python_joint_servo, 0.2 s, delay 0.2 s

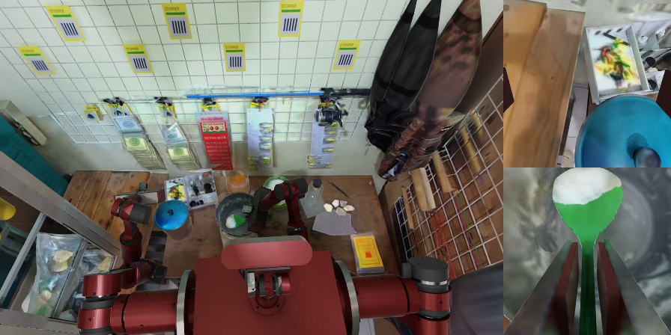R joints 127 -119 -97 -89 1 116 -54, 373 32 161, 10 40 -91, 97 -24 0, 11. L joints -109 -86 112 -144 3 126 -22, 474 420 242, 60 -1 -80, 2 -100 3, 92. Camera -113 20 1267, 55 -1 -83, -6 -100 -3
right.servo_j([2.210, -2.082, -1.692, -1.547, 0.026, 2.033, -0.937])
right.gripper.move(0.011)
left.servo_j([-1.900, -1.505, 1.954, -2.511, 0.058, 2.191, -0.392])
left.gripper.move(0.092)

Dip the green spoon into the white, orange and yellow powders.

right.servo_j([2.153, -2.043, -1.727, -1.544, 0.061, 1.966, -0.935])
right.gripper.move(0.000)
